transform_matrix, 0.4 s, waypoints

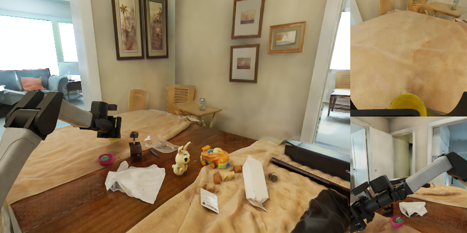R 503 436 50, 66 62 -43, 69 -72 1, 56. Camera 126 -466 437, 63 72 -29, 76 -65 0
matrix: 0.301 0.692 0.656 0.503 0.303 -0.722 0.622 0.436 0.904 0.012 -0.427 0.050; gripper: 0.056

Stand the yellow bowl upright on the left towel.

matrix: 0.336 0.665 0.667 0.534 0.309 -0.746 0.589 0.441 0.890 0.008 -0.457 0.048; gripper: 0.015
